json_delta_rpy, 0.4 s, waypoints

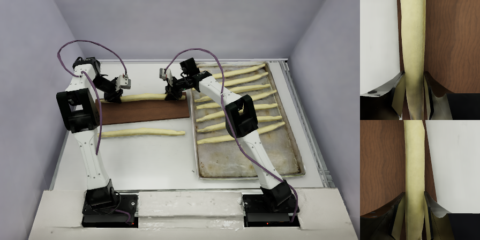R 496 104 45, 4 86 -52, 100 -2 5, 27. L 486 328 39, 12 -59 -80, -99 -12 -5, 27. Camera -109 45 859, 50 -1 -87, -1 -100 1

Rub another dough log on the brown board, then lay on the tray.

{"right": {"position": {"x": -1.8, "y": -1.0, "z": -2.7}, "rotation": {"roll": -0.5, "pitch": 1.2, "yaw": -0.7}, "grip": 0.15}, "left": {"position": {"x": -3.0, "y": 0.0, "z": 2.0}, "rotation": {"roll": -0.3, "pitch": 0.7, "yaw": 0.7}, "grip": 0.15}}
